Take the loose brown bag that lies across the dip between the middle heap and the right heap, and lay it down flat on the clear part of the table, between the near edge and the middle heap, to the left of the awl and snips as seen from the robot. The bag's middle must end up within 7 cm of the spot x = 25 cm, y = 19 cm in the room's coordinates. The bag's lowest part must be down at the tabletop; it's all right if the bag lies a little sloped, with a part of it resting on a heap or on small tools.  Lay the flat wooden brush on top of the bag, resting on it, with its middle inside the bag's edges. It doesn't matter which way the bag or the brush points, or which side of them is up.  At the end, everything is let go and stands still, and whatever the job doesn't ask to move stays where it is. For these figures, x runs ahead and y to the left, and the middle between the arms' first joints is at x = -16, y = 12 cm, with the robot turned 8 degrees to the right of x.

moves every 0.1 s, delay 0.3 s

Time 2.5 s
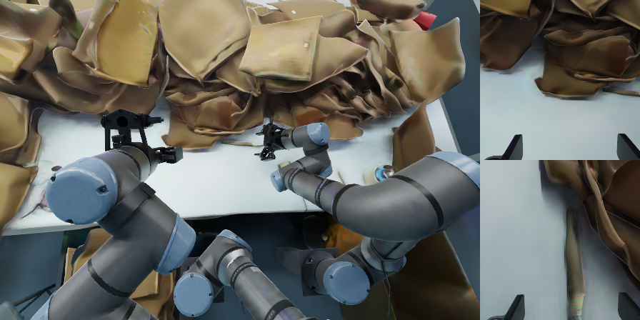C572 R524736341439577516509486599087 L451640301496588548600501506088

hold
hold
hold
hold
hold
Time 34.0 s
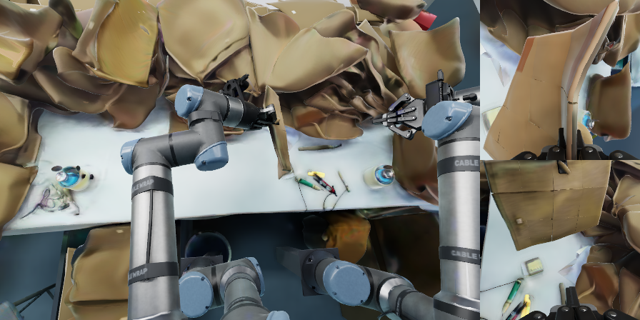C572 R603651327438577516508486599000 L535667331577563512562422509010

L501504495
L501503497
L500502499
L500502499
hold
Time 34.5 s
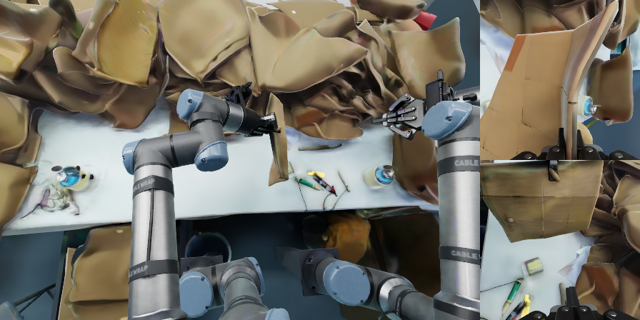C572 R603651327438577516508486599000 L536670328578562507561421506010

hold
L494504500
L477513501500500501490
L454524501500500502490
L429536497
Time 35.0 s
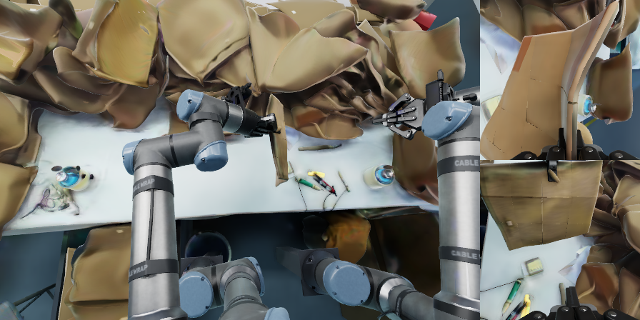C572 R603651327438577516508486599000 L536670328579561507561421506010

L411544491
L402547483
L404545477
L416539474500500499490
L436529476
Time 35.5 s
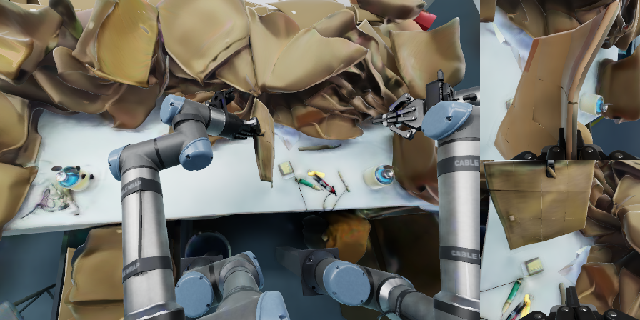C572 R603651327438577516508486599000 L518679327578563507562422506010

L458519483
L476511489
L488505494
L494502497
L497501499
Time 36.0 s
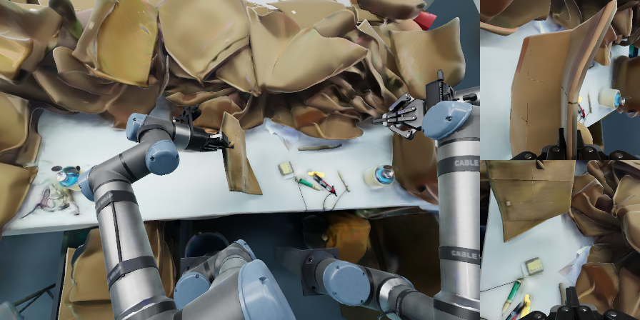C572 R603651327438577516508486599000 L497689321578562507561421506010

hold
hold
hold
L489513502
L461547504500500498490
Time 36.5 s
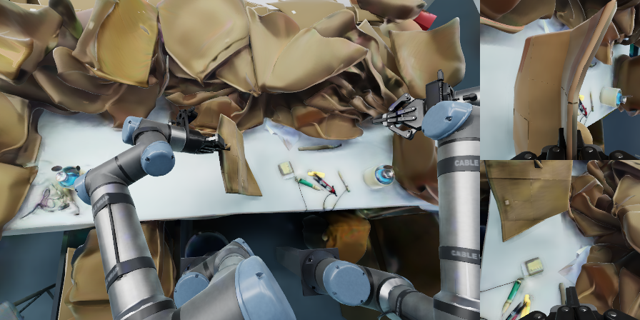C572 R603651327438577516508486599000 L496690320578562507561421506010

L429591500500500496490
L434584498500500496490
L421610487501500494490
L442583486501500495490
L440593476501500494490
L452580475501500494490
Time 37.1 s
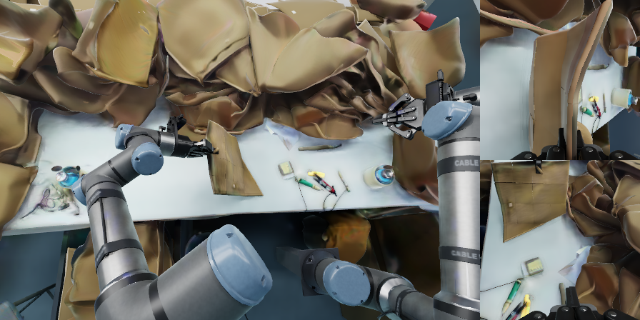C572 R603651327438577516508486599000 L481708321580560507559420506010

L465560479501500495490
L478540485501500497490
L489522492
L495511496
L498505498
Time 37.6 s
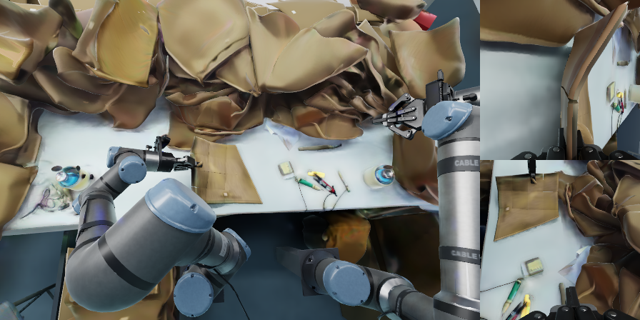C572 R603651327438577516508486599000 L466732314583555507555416505010

L499502499
hold
hold
hold
L500499501500500500521
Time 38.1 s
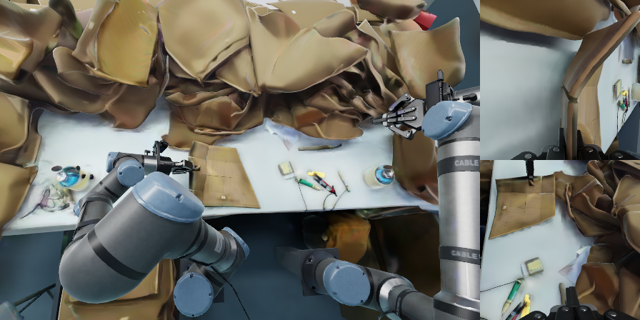C572 R603651327438577516508486599000 L464734313584554507554416505010

L500499501500500500521
L500499501500500500521
L500499501500500500521
L500499501500500500514
hold
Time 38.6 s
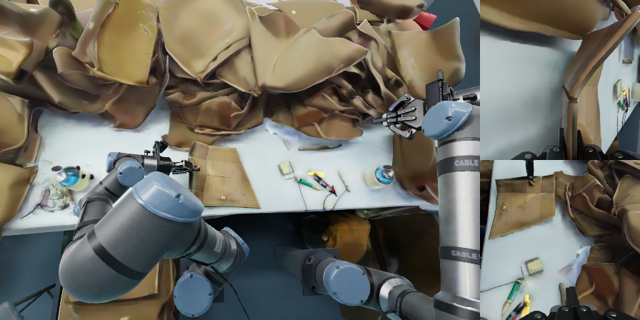C572 R603651327438577516508486599000 L464734313584554507554416505016

hold
hold
hold
hold
hold
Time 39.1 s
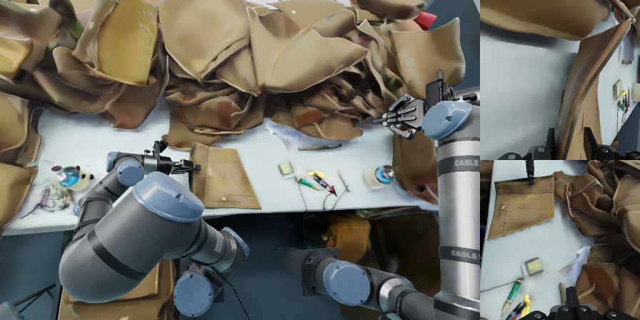C572 R603651327438577516508486599000 L464734314584554507554416505031

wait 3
L491492499
L482483498
L469468496
L458456495
L448444494
L442435494
L454447495500500500508
